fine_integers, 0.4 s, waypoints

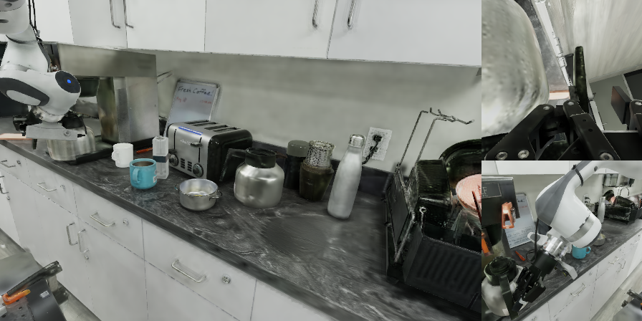R 302 643 123, -18 78 -61, -97 -3 24, 40. Camera 121 -472 396, 74 57 -34, 63 -77 9
30179,64330,12318,-16799,18212,10648,3997

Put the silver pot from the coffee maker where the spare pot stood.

30797,65271,11678,-16809,18170,10383,3887
